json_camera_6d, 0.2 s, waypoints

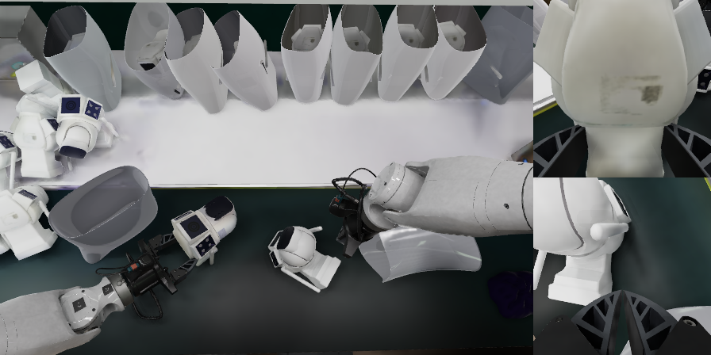R 181 146 752, -25 46 85, 44 -73 52, 3. L -190 171 787, 72 -41 56, 65 70 -31, 65. Camera 856, 1 -41 -91
{"right": {"position": [0.181, 0.146, 0.752], "rotation": [-0.864, -0.502, 0.021, 0.439, -0.734, 0.519], "gripper": 0.003}, "left": {"position": [-0.190, 0.171, 0.787], "rotation": [0.263, -0.585, -0.767, 0.645, 0.698, -0.311], "gripper": 0.065}}

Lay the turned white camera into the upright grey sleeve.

{"right": {"position": [0.181, 0.146, 0.753], "rotation": [-0.864, -0.502, 0.020, 0.439, -0.734, 0.519], "gripper": 0.002}, "left": {"position": [-0.186, 0.157, 0.777], "rotation": [0.340, -0.617, -0.710, 0.637, 0.706, -0.309], "gripper": 0.023}}
